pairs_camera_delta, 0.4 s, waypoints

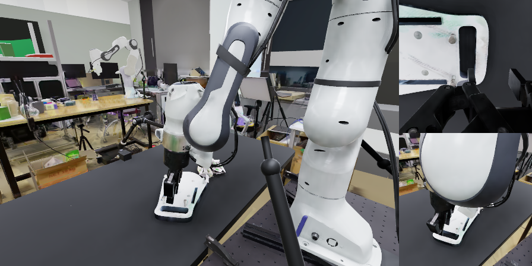R -84 194 604, -13 93 35, -14 33 -93, 42. Camera 485, 0 -94 -33

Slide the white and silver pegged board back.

position x=-7 y=+78 z=+28 rotation rx=+0.2 ry=+0.0 rz=+0.1 grip=+1
